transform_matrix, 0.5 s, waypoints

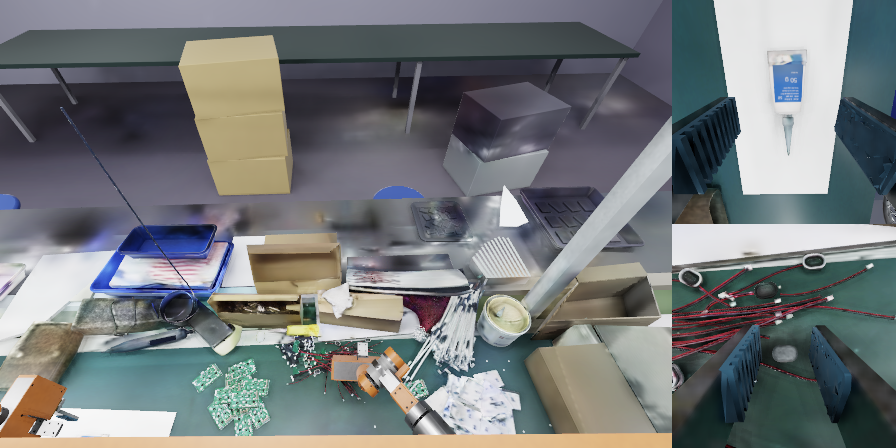R 408 -72 21, 49 -3 -87, -5 -100 0, 31. L 215 625 100, 0 -12 -99, -100 5 0, 61. Base. Camera 60 -1 954, 69 0 -73, -1 -100 0
right matrix: 0.869 -0.046 0.493 0.408 -0.038 -0.999 -0.026 -0.072 0.494 0.003 -0.869 0.021; gripper: 0.031
left matrix: -0.049 -0.999 -0.002 0.215 -0.992 0.049 -0.119 0.625 0.119 -0.003 -0.993 0.100; gripper: 0.061
base: 0.000 0.000 0.000

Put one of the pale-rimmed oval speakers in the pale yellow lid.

right matrix: 0.868 -0.045 0.494 0.410 -0.038 -0.999 -0.024 -0.072 0.494 0.002 -0.869 0.017
left matrix: -0.050 -0.999 0.000 0.215 -0.992 0.049 -0.115 0.625 0.114 -0.006 -0.993 0.100; gripper: 0.062
